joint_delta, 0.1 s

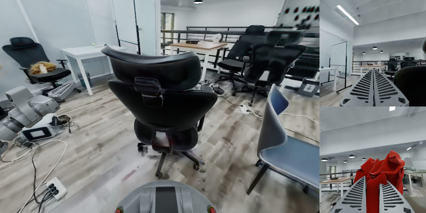R joints -85 -27 74 -135 53 -46 -8, 248 -738 1131, 80 -57 21, -56 -82 -9, 36. L joints 76 28 -37 -98 -38 10 -52, 451 428 946, 88 -41 22, -42 -91 -1, 0. Base. Head 0 33. Camera -120 23 1179, 84 0 -54, -1 -100 -1

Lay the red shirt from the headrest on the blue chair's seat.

R500500500500500500500464 B509495505
